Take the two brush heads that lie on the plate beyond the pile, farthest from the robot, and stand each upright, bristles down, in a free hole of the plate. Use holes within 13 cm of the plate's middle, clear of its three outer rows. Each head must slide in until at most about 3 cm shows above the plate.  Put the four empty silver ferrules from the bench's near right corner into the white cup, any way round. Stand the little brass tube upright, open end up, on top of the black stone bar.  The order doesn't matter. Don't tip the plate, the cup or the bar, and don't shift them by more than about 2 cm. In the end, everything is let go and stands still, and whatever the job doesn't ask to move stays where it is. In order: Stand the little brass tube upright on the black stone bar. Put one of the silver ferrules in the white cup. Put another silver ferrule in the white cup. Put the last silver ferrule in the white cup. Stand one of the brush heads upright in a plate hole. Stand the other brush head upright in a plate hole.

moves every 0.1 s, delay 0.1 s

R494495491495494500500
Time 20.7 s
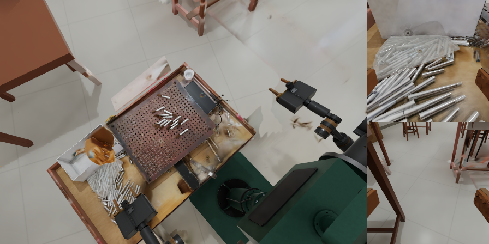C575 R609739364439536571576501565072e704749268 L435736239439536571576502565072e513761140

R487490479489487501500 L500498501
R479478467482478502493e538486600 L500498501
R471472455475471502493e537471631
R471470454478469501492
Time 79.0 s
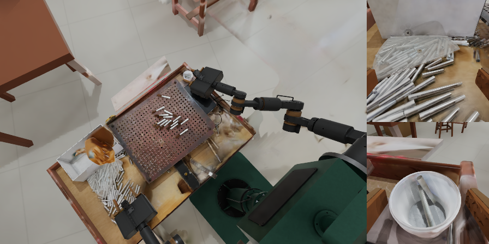C575 R504741377425541552558503581059e629741332 L435736239439536571576502565072e513761140

hold
R502492498
R504483497
R514485488497501495500
R525490479493503490500
R532494470490505488500
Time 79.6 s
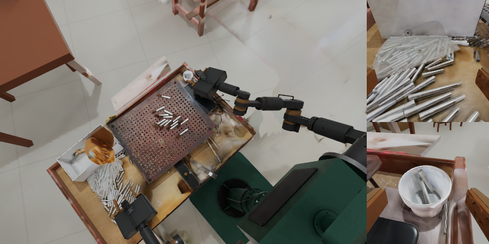C575 R511737372431551552561502579059e627740332 L435736239439536571576502565072e513761140

R538499464487506485500
R539500463487505484494
R538500464487505485494
R534500467488505487495e478496482
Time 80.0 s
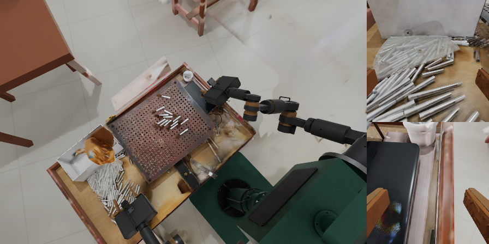C575 R527739358449573546568502573055e621738329 L435736239439536571576502565072e513761140

R531500471490505488500e479496482
R521501479493503491500
R510499487496501495500
R505499494
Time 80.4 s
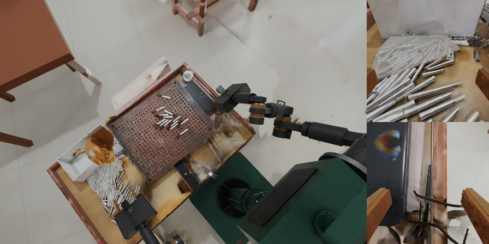C575 R539739347465586538573500568052e614737324 L435736239439536571576502565072e513761140

hold
hold
hold
Re505496513
Re509490527
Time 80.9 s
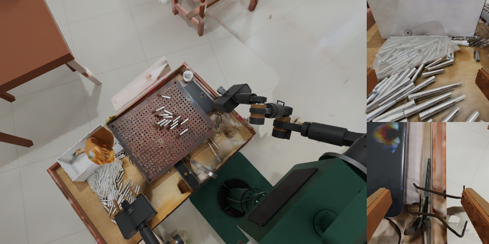C575 R540739346466587536573500568052e613736324 L435736239439536571576502565072e513761140

R501500502e510487530
Re510485532
Re511481535
R502501501e512477538
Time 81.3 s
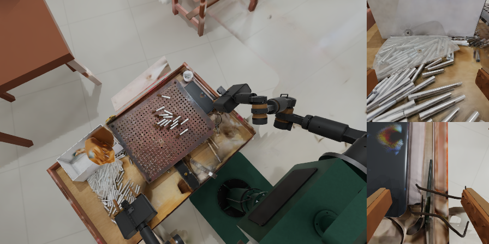C575 R539738346465586537573500568052e616732334 L435736239439536571576502565072e513761140

R503502501e513474539
R503503501e513471538
R503504500e512468537
R504504500e512466536
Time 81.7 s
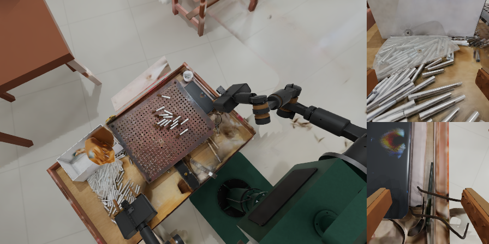C575 R538738346465586537573500569052e619724345 L435736239439536571576502565072e513761140

R505504501e512464534
R505504502e511461533
R504503501e510459530
R504504501e507469522
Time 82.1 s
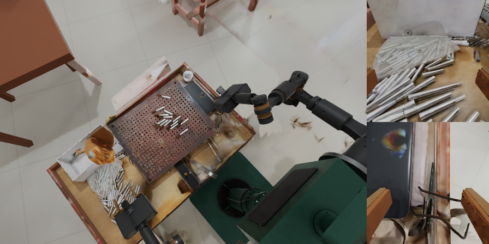C575 R538737346464586537572500569052e622714354 L435736239439536571576502565072e513761140

R504504501
R504503500
R502502500
hold
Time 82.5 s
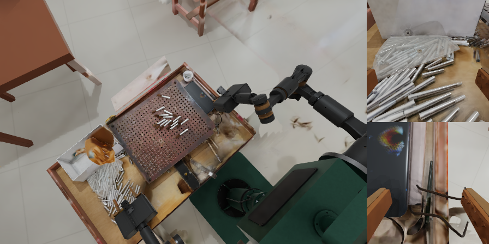C575 R539738346465586537573500569052e623709358 L435736239439536571576502565072e513761140

hold
hold
hold
hold
